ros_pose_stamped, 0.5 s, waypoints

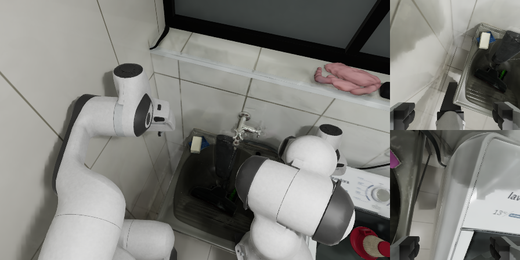R 245 -470 208, -21 -16 -96, -12 -98 19, 71. L 316 199 452, 0 1 -100, -1 -100 -1, 78. Camera -108 49 1107, 55 -2 -83, -2 -100 1
right_pose: {position: {x: 0.2445, y: -0.4695, z: 0.2083}, orientation: {x: 0.989, y: -0.069, z: -0.102, w: 0.087}}
right_gripper: {position: 0.0710}
left_pose: {position: {x: 0.3157, y: 0.1986, z: 0.4515}, orientation: {x: -1.000, y: 0.004, z: 0.000, w: 0.004}}
left_gripper: {position: 0.0780}

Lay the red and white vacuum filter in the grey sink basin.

right_pose: {position: {x: 0.0825, y: -0.5674, z: 0.2621}, orientation: {x: 0.986, y: -0.158, z: 0.013, w: 0.046}}
right_gripper: {position: 0.0780}
left_pose: {position: {x: 0.3159, y: 0.1985, z: 0.4514}, orientation: {x: -1.000, y: 0.004, z: 0.000, w: 0.004}}
